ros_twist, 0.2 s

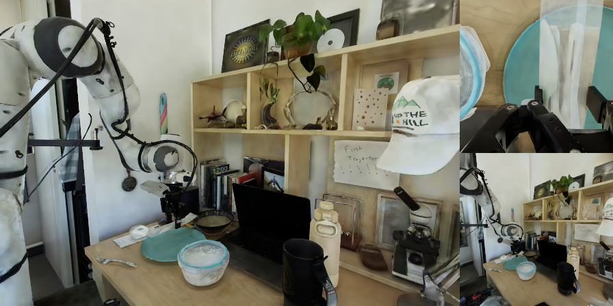R 460 203 125, -2 0 -100, -14 99 0, 51. Camera 85 -560 504, 65 75 -12, 75 -66 0

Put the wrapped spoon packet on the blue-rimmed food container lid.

twist: {linear: {x: 0.013, y: -0.137, z: 0.000}, angular: {x: 0.00, y: 0.00, z: 0.00}}
gripper: {position: 0.011}
